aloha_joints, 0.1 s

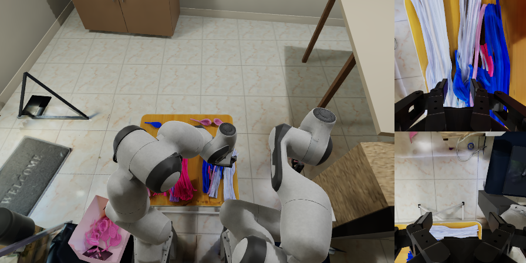R joints -14 -47 -19 -155 -14 108 23, 249 -389 307, -1 2 -100, -100 2 1, 85. L joints -26 7 -18 -144 4 150 95, 332 -120 98, 0 0 -100, 15 99 0, 36. Camera -198 -19 1247, 53 2 -85, 2 -100 -1
[-0.455, 0.127, -0.317, -2.506, 0.077, 2.625, 1.665, 0.42, -0.245, -0.825, -0.334, -2.713, -0.242, 1.889, 0.409, 1.00]

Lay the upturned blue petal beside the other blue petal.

[-0.464, 0.179, -0.305, -2.504, 0.116, 2.671, 1.633, 0.27, -0.245, -0.825, -0.334, -2.713, -0.242, 1.889, 0.409, 1.00]
